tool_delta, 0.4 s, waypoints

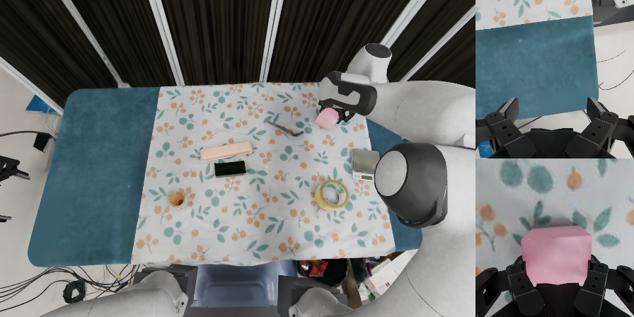R 383 795 494, -1 100 -1, 77 0 -64, 61. L -494 530 109, 0 100 0, -13 0 -99, 85. Camera 836, 2 93 36, 100 -2 0

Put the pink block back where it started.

R501501501500501500524 L500500500500500500500
